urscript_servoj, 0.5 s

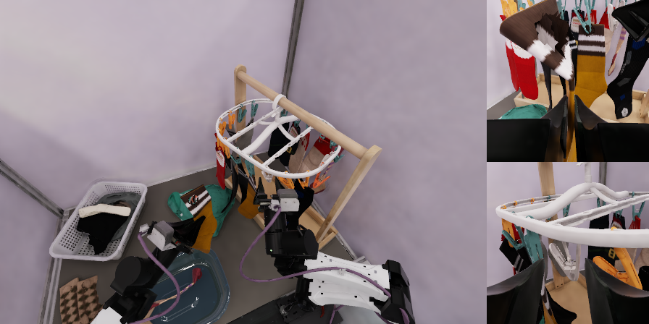R joints 48 49 38 62 57 -41, 266 -256 420, 86 -32 39, -32 -94 -7, 42. L joints -50 71 49 39 9 -3, 263 -37 357, 50 -82 27, -85 -52 2, 4. Camera -59 -41 916, 63 -26 -73, -38 -92 0
servoj([0.8312, 0.8615, 0.6630, 1.0785, 0.9974, -0.7191]) # right
rq_move(131) # right
servoj([-0.8658, 1.2468, 0.8493, 0.6814, 0.1601, -0.0547]) # left
rq_move(242) # left

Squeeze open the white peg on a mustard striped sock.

servoj([0.8170, 0.7802, 0.4380, 1.1173, 0.9715, -0.6441]) # right
rq_move(87) # right
servoj([-0.8691, 0.9490, 0.7928, 0.2989, -0.0480, 0.0189]) # left
rq_move(255) # left
